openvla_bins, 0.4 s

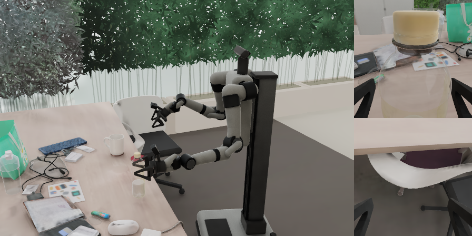R -156 30 2347, -74 61 27, -12 -52 85, 89. L -189 232 1641, -98 6 -18, -19 -34 92, 89. Base. Camera 929, 0 -94 -34

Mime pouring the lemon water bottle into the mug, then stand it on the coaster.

128 128 128 128 128 128 252 127 129 130 128 128 128 194 128 128 128
